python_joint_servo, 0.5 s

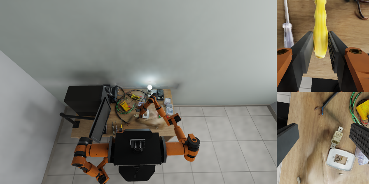R joints 148 -92 -122 -81 54 115 -45, 387 -7 239, -6 37 -93, 99 15 0, 71. L joints 105 99 -41 -102 41 80 -50, 275 179 39, 49 7 -87, 9 -100 -3, 21. Camera -101 5 1530, 52 -2 -86, -2 -100 1
right.servo_j([2.583, -1.609, -2.124, -1.409, 0.939, 2.013, -0.786])
right.gripper.move(0.071)
left.servo_j([1.826, 1.732, -0.713, -1.778, 0.711, 1.399, -0.870])
left.gripper.move(0.021)

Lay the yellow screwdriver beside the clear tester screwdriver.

right.servo_j([2.580, -1.611, -2.128, -1.407, 0.939, 2.011, -0.788])
right.gripper.move(0.073)
left.servo_j([1.847, 1.768, -0.749, -1.766, 0.692, 1.446, -0.954])
left.gripper.move(0.000)
